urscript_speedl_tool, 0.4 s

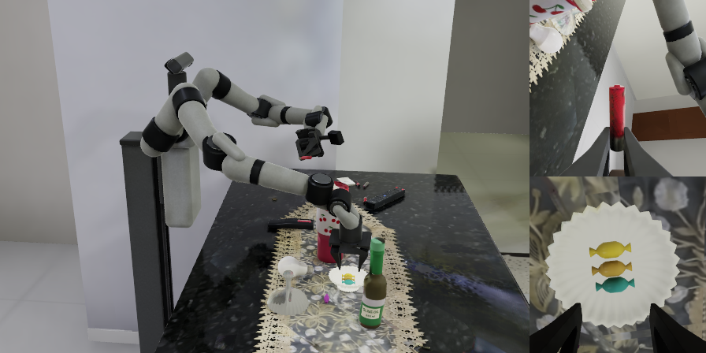R 220 725 1311, 4 99 14, 97 -1 -24, 46. L 116 542 1666, -33 23 -92, -35 -93 -11, 9. Camera 800, 0 34 94, 100 0 0

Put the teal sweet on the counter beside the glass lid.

speedl(in_tool([-0.001, -0.001, -0.001, 0.00, 0.00, 0.00]), a=5) # right
rq_move(123) # right
speedl(in_tool([-0.005, 0.003, 0.007, -0.01, 0.00, -0.01]), a=5) # left
rq_move(242) # left
